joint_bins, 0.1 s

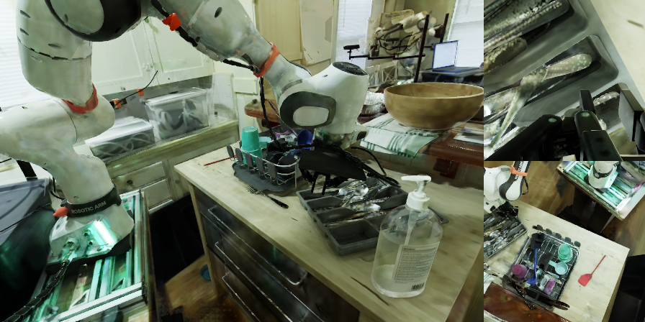R joints -49 35 28 -106 -2 133 -70, 591 -202 103, 2 25 -97, -72 67 16, 23. Camera 203 -671 490, 30 85 -43, 92 -38 -10

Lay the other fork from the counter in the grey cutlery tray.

123 127 133 124 129 126 114 65
